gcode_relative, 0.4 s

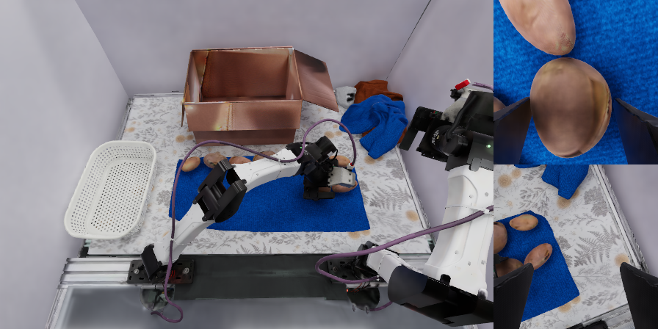R 246 -410 308, 69 -28 -67, -39 -92 -1, 84. L 269 -211 29, -7 -58 -81, -97 24 -9, 81. Camera -126 23 852, 51 2 -86, 0 -100 -2

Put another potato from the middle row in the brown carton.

T1 G91 G1 X0.0 Y0.0 Z0.0 A0.0 B0.0 C0.0 S84.2
T2 G91 G1 X0.4 Y-0.4 Z0.6 A0.2 B0.2 C-0.2 S28.0
